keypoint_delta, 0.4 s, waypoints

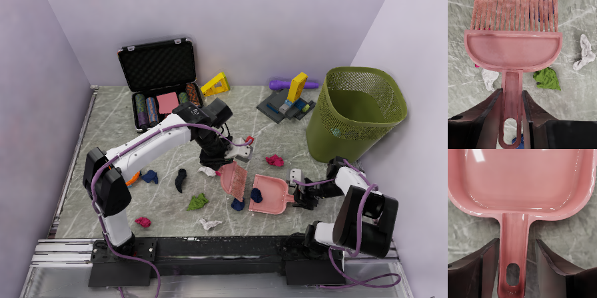R 276 913 352, -66 74 13, 19 -1 98, 40. L 1 759 406, 45 89 -10, -20 -1 -98, 21. Camera 947, 2 85 52, 100 -3 0

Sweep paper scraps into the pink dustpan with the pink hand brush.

R499499501504495543490495464 L500500499504500522495500480
